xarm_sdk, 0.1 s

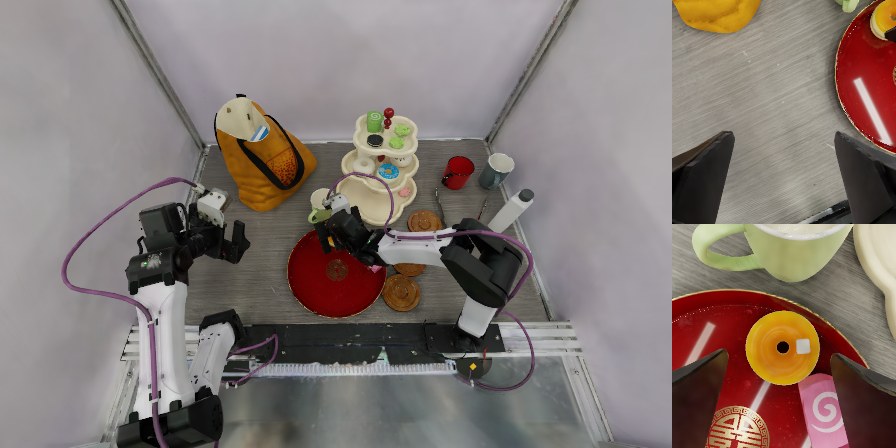R 302 31 64, 71 36 -60, 46 -89 0, 82. L 217 289 220, 72 -33 -61, -42 -91 -1, 82. Camera -116 16 854, 50 2 -87, -1 -100 -2
right.set_servo_cartesian([302.5, 30.8, 64.5, 180.0, -52.8, 27.1])
right.set_gripper_position(810)
left.set_servo_cartesian([217.1, 289.3, 220.0, -179.3, -52.1, -25.2])
left.set_gripper_position(811)

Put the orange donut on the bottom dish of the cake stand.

right.set_servo_cartesian([307.5, 32.1, 49.0, 180.1, -53.0, 27.1])
right.set_gripper_position(818)
left.set_gripper_position(821)
